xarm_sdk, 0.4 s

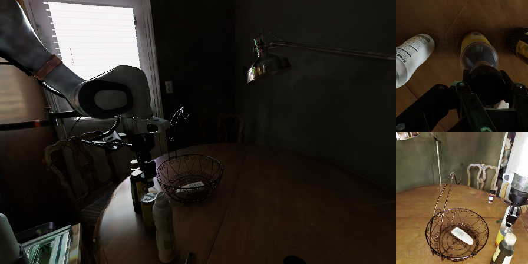R 334 78 180, 0 -1 -100, 0 100 -1, 39. Camera 233 -406 466, 51 82 -27, 84 -54 -5
arm.set_servo_cartesian([334.3, 78.4, 179.5, -179.7, 0.2, 180.0])
arm.set_gripper_position(374)

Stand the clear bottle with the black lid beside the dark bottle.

arm.set_servo_cartesian([333.0, 78.0, 182.6, -179.7, 0.1, 180.0])
arm.set_gripper_position(742)
